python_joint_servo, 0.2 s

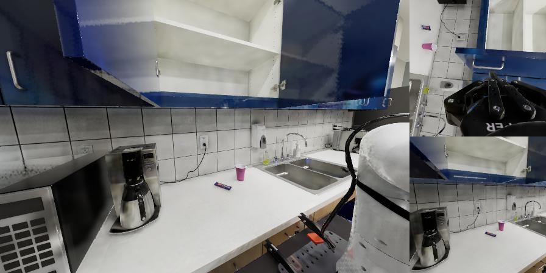R joints 19 -68 -78 -78 18 71 8, 34 -480 681, 86 50 -12, 8 11 99, 0. Camera -48 442 497, 92 -37 -13, -38 -93 -4
arm.servo_j([0.332, -1.178, -1.354, -1.358, 0.314, 1.244, 0.145])
arm.gripper.move(0.000)

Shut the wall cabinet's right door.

arm.servo_j([0.534, -1.175, -1.377, -1.150, 0.390, 1.251, 0.286])
